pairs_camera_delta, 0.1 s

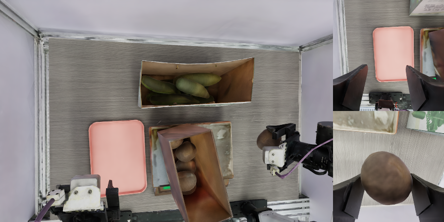R 337 93 665, -57 -13 81, -11 -97 -23, 71. L -162 165 453, -12 -67 73, 99 0 17, 65. Camera 852, 17 1 -99

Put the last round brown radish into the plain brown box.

R: position x=-44 y=+22 z=-61 rotation rx=+2.9 ry=-7.6 rz=+3.0 grip=-40 | L: grip=+1
